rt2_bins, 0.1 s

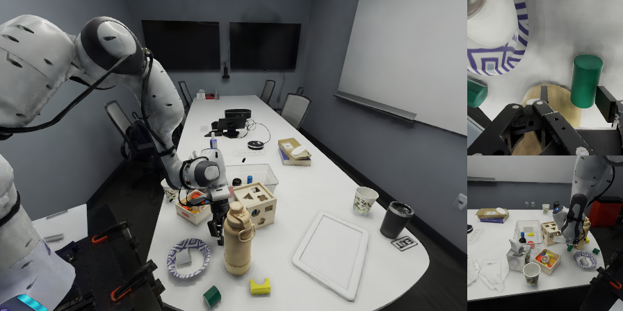R 471 -104 44, -19 -41 -89, 93 22 -30, 55. Camera 158 -478 657, 61 64 -46, 72 -69 0

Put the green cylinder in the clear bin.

0 128 128 128 128 127 128 96
